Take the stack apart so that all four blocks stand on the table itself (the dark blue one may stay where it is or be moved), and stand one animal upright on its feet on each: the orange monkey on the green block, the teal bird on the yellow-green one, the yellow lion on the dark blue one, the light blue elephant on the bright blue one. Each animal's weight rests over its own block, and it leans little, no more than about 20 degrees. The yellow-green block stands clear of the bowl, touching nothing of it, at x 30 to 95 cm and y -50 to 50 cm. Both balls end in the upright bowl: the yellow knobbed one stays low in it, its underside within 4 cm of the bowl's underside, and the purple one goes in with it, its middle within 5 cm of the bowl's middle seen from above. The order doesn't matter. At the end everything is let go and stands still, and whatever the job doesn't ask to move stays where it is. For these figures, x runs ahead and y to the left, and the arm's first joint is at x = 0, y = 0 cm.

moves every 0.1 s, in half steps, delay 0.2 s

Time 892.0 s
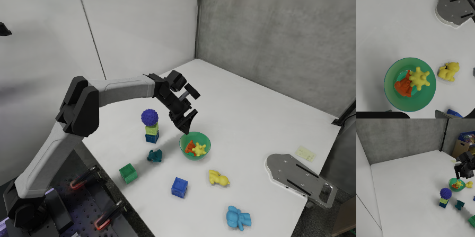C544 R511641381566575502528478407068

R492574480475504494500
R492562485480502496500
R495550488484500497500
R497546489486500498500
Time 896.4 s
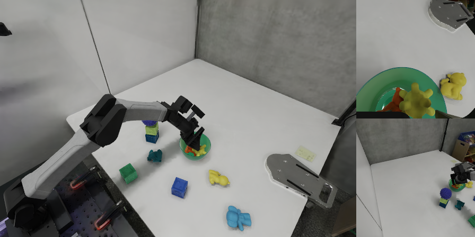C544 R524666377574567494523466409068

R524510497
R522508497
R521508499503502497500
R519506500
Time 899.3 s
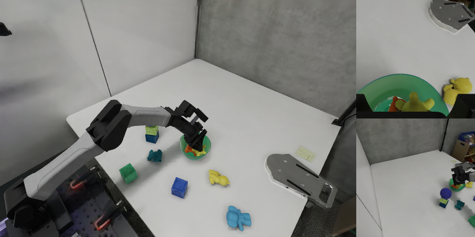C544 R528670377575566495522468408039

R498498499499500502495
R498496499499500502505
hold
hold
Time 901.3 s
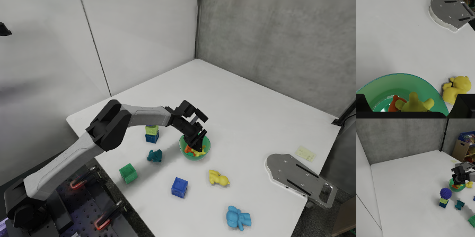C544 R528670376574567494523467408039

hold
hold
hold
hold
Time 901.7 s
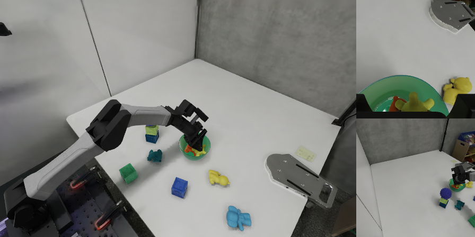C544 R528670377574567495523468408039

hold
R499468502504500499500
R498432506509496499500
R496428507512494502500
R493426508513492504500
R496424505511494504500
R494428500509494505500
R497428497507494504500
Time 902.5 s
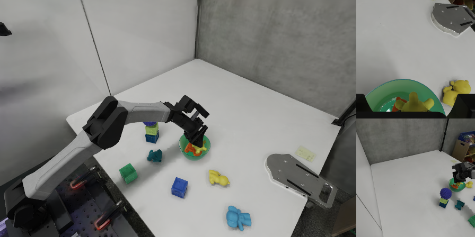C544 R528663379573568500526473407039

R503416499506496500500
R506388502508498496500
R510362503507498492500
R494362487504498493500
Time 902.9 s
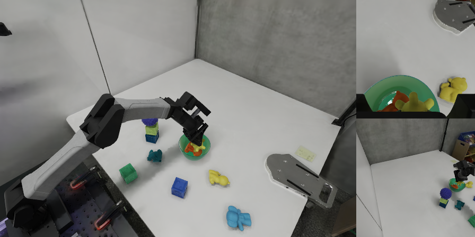C544 R525659377568573501529474408039

R479374468500498494500
R476408463497498497500
R461450445491496501500
R446484432487496506500
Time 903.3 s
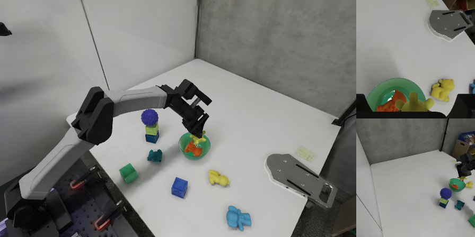C544 R524643376569572503529476407039

R436498420485496508500
R454486441489496503500
R457478446492496499500
R453476445492496498500
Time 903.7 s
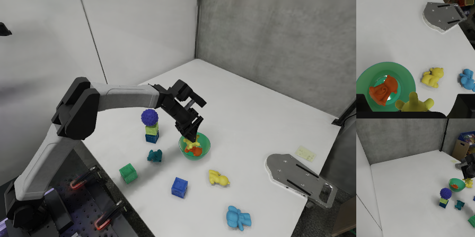C544 R516642366566575499531472409039

R438484432489496501500
R452486442491496501500
R450492440491496501500
R447496437492496499500
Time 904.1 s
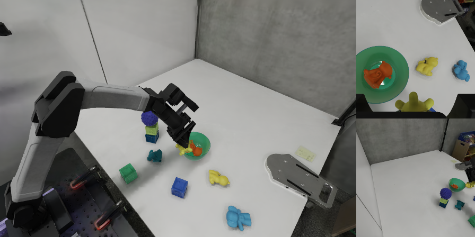C544 R508642359565576498533469411039

R435500428489496501500
R450496442491496501500
R452500442491496501500
R449506437492496499500
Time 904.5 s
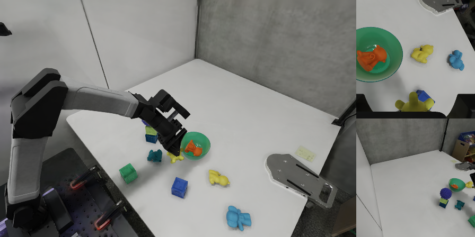C544 R499643350563578496535467412039

R437514427489496503500
R448510441489496503500
R452514442489496503500
R451518438489496501500
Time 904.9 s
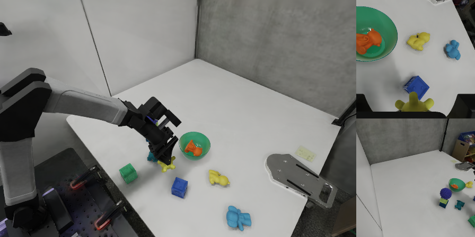C544 R491645341561579494536465414039

R442524426489496503500
R453520436489496503500
R467530441488496505500
R477542440485494506500
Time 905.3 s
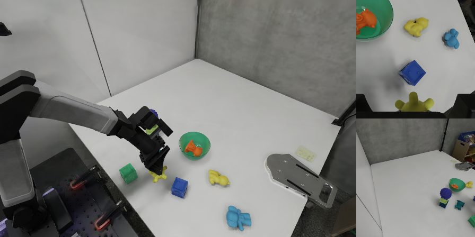C544 R483650333560580492538463415039

R476558431482492511500
R475554441483492513500
R484568451482490515500
R496574461484490516500
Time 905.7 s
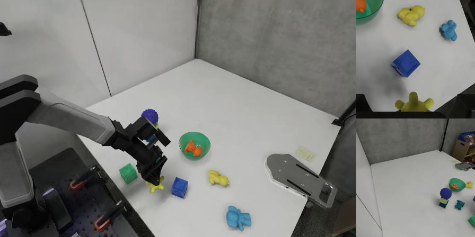C544 R482654326559580489539460417039

R497576463484492516500
R495558469487492513500
R497544482491492508500
R499534489494494504500
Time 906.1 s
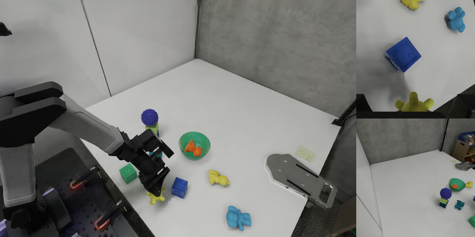C544 R483665320554583485543458420039

R495536488494494504500
R495532488496496505500
R494526487497496503500
R493526489497496503500
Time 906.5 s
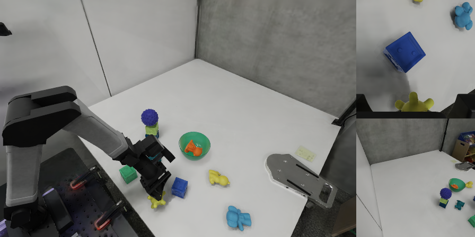C544 R483670319553583485545457422039

R492526491497496503500
R487530489494498504500
R487530489494498504500
R489522490494498504500
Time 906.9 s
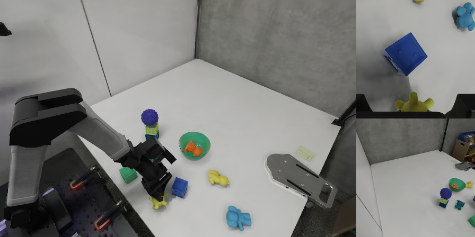C544 R484672320554583485545457421039

R489514490494498504500
R490510491
R492508491
R492508491497498503535
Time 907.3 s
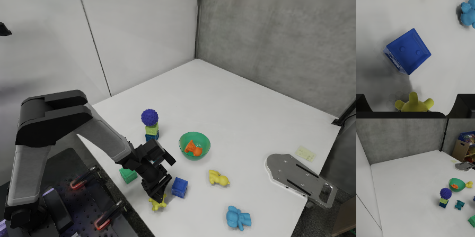C544 R484674319553584485545457422039

R492508491497496503535
R492508493497498501523
R492508493
R490508492
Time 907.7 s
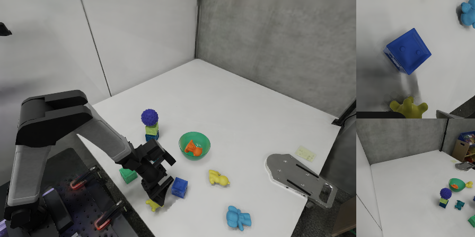C544 R484674319553584485546457422073

R488508492
R490506492
R493504496
R499500497
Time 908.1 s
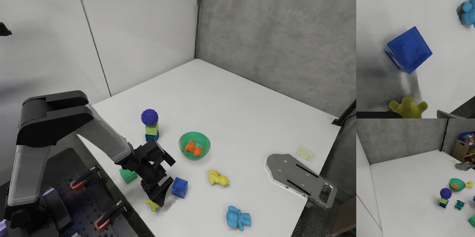C544 R483675319553584485546457423074

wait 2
R508462521502500492500
R515424543507500485500
R512412546507502485500
R518404554508502482500
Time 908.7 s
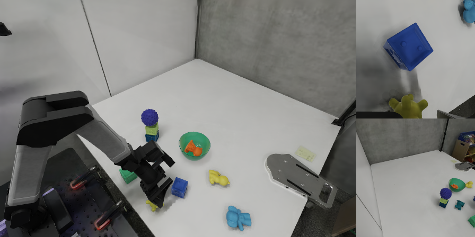C544 R482675318551584484547457423074

R518414554509502484500
R514422553508502488500
R518426562513496492500
R525428573518490495500
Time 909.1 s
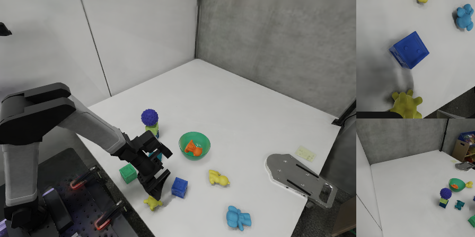C544 R480666322552584484547456423074

R537454579521482507495
R547480583524474516495
R557488590529466520489
R551498588530460524489
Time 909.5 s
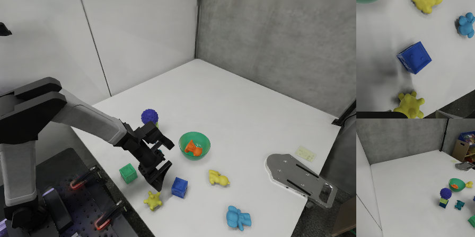C544 R483661329550586489551461424068

R552490584532458523489
R557480590536456518500
R556472592539454515489
R553468589540454513491
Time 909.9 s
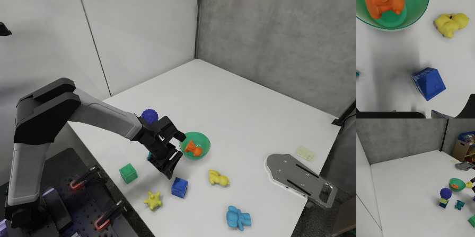C544 R492661341538592510569479430050

R549468583541454511489
R547466581541454509495
R545464576542454507489
R545464574543454503500
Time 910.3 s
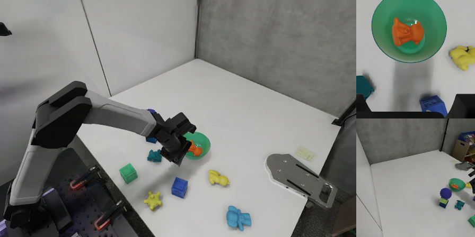C544 R500658350529591531581494441036

R542464571544456500500
R539464567544456500500
R537470562543456497500
R538474559546458496500
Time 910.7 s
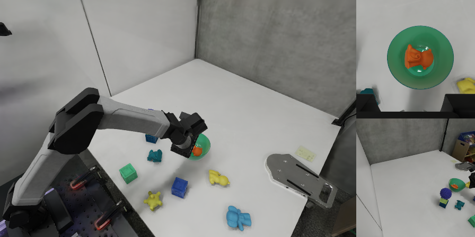C544 R508655359518583553591507458028

R535488554547458492500
R535498549547460490500
R528514545543464491500
R522518543539468490500
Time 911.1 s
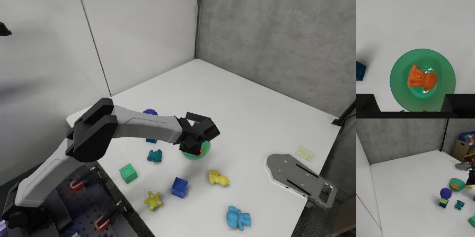C544 R515655366508570571597512478028

R515514538533472490500
R511498531524480491500
R511488531520486492500
R513484532515492492500
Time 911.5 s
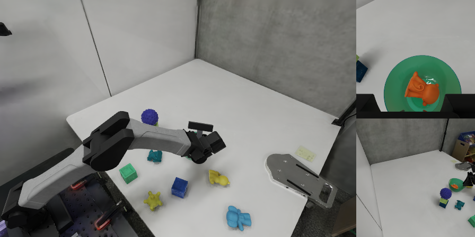C544 R517662370499557582599513493028

R511488531513494494500
R506496527509494497500
R503500528507494498500
R503498530507496498500
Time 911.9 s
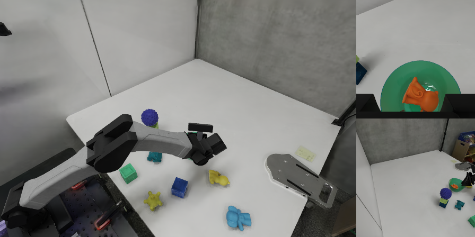C544 R519663372497552586599510497028

R505496531507496498500
R501492528507496498500
R500490527504496499500
R496488524
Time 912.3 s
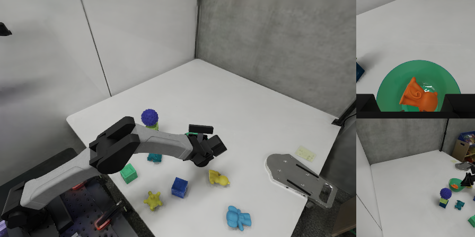C544 R520665373497550586600509498028

R496488524
R496488524
R496488524
R493490521
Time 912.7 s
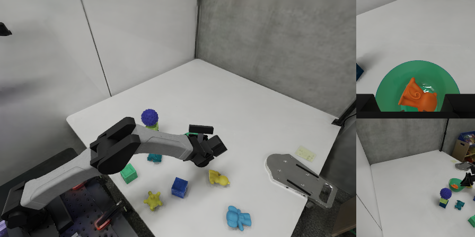C544 R520665373498550587600508498028

R493494515
R496498505
hold
R501502496
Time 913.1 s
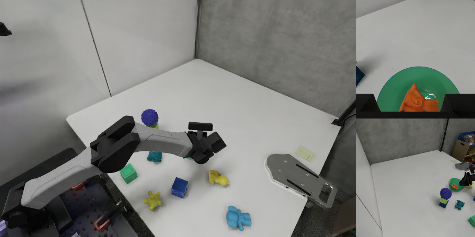C544 R519664376496549587600508500028

R501502496
R501502496
R501502496
hold
hold
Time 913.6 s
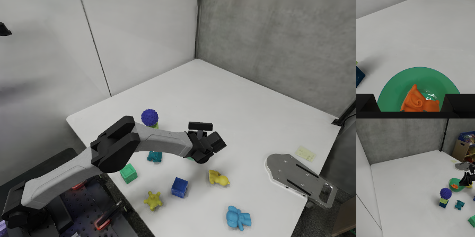C544 R519664376496549587600509500028

R501512515495502503500
R502524532491502503500
R500532546491504503500
R493534553491502503500
R493524540491502501500
R498516531494502500500
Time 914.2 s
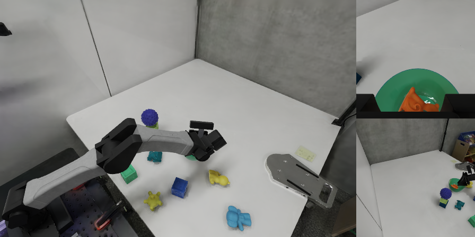C544 R520667381495550586599511499028

R505512525
R507512523499504497500
R501514521
R497514522
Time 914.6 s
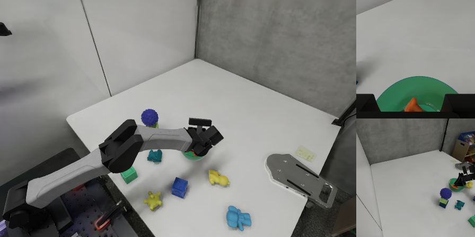C544 R519669386495551586599511499028

R499512523
R501508523499500496500
R503506524
R504506520
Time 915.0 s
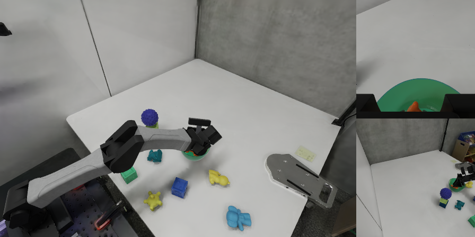C544 R518671389494552585599513499028

R504504514
R503502509
R504502508
R504500508
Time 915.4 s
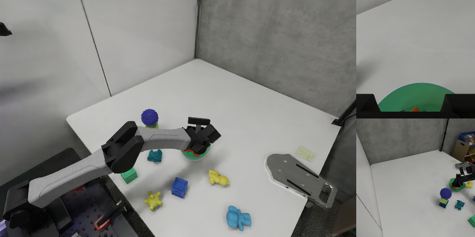C544 R518672391494551586599513500028

R504500508
R503500505
R503500505
hold
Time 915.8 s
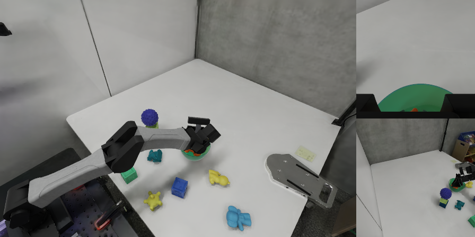C544 R518672391495552585599512499028

hold
hold
hold
R498502499502500501495
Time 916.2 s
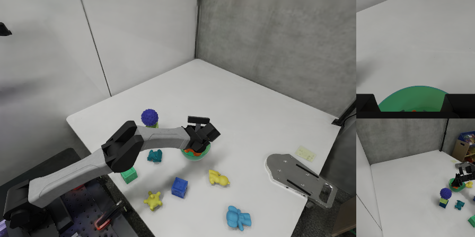C544 R519672392495552585599510499028

R498502499502500501495
R497504497499500502489
R491506495499500504489
R493506496499500504489
R493506496499500504495
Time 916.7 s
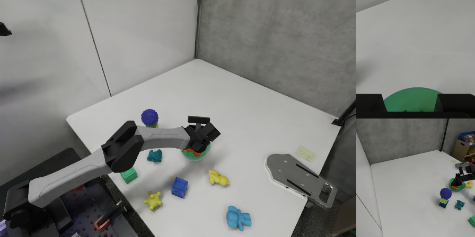C544 R520672392496551586600509499014

R495502496499500504495
R495502496499500504495
R497502497
hold
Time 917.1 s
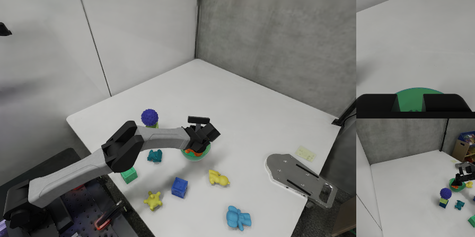C544 R519672392496551586600510499004

hold
R501500498500500500505
hold
hold
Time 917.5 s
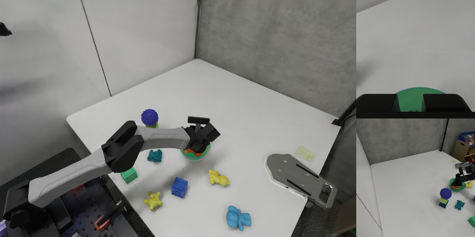C544 R519672392495552586599511499004

hold
R508454502502500494500
R513408506505500491500
R513394506505500491500
R518382508506500487500
R522370509507500484500
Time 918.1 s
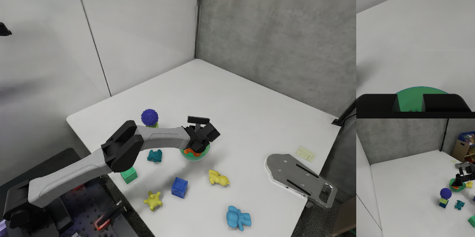C544 R517672391494553585599514499004

R523366512510500482500
R520352509510500482500
R517340506508500482500
R518334495507504485500
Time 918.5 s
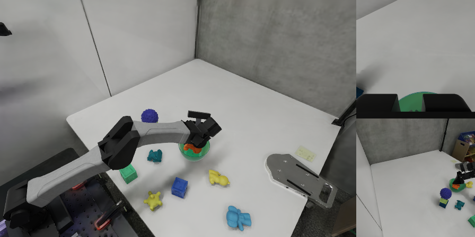C544 R517663391493553585599515499003

R525358500508504482500
R531354495506508481500
R535382469497522489500
R543400447491534495500
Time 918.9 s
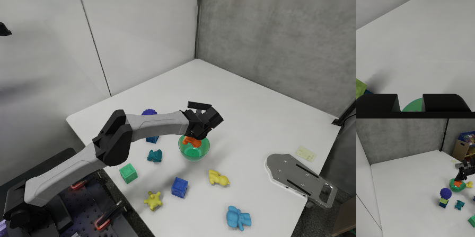C544 R515651390492554584599517498003

R544422428487544500500
R544448417484550503500
R536468415483554507500
R527474416483554507500
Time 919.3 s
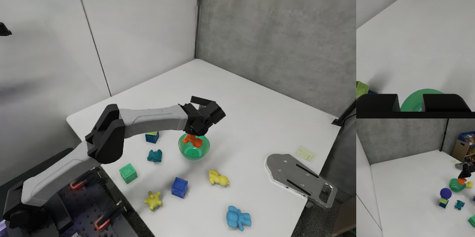C544 R517644383502560580597520483003

R523470421483554507500
R525462422484554503500
R531460424487556500500
R534462423487556500500
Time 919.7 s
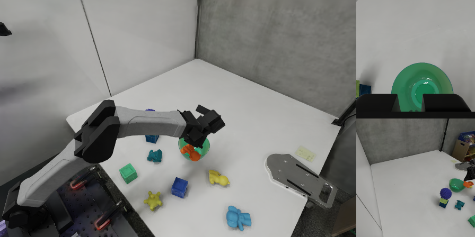C544 R517650369515571568585526455003

R534466423487558500500
R535470423488558498500
R537472426488558498500
R539470426490560497500
